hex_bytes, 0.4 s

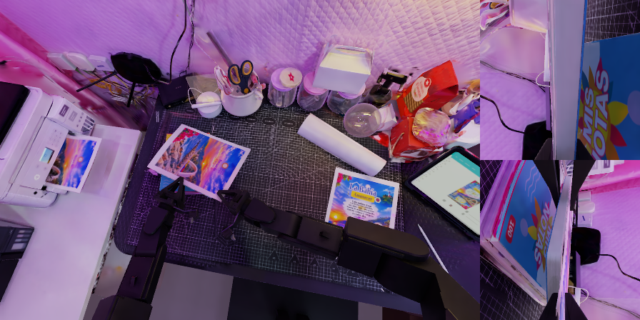R -114 722 135, -84 23 49, -12 -96 24, 4. L -251 743 182, 32 19 93, 2 98 -21, 12. Camera 828, -7 94 32, 100 8 0

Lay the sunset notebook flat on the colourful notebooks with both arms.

8047BA81C800800800FFF7E583E80D800800800FFF
